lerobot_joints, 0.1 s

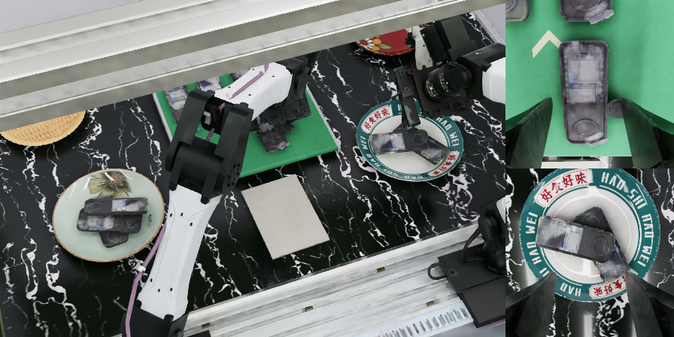R joints 7 66 45 -35 3 6, 267 -277 118, 56 0 -83, 1 -100 1, 64. L joints -46 132 108 -41 -25 -41, 400 -30 53, 57 2 -82, 1 -100 -1, 68. Camera -522 323 1198, 57 -20 -80, -33 -94 0
{"right_j1.pos": 7.4, "right_j2.pos": 66.1, "right_j3.pos": 45.0, "right_j4.pos": -35.3, "right_j5.pos": 3.3, "right_j6.pos": 5.7, "right_grip.pos": 73, "left_j1.pos": -46.1, "left_j2.pos": 132.2, "left_j3.pos": 107.8, "left_j4.pos": -40.8, "left_j5.pos": -24.8, "left_j6.pos": -40.9, "left_grip.pos": 78}

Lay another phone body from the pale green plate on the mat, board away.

{"right_j1.pos": 7.4, "right_j2.pos": 66.1, "right_j3.pos": 45.0, "right_j4.pos": -35.3, "right_j5.pos": 3.3, "right_j6.pos": 5.7, "right_grip.pos": 74, "left_j1.pos": -42.0, "left_j2.pos": 124.0, "left_j3.pos": 103.9, "left_j4.pos": -43.5, "left_j5.pos": -15.5, "left_j6.pos": -29.9, "left_grip.pos": 79}
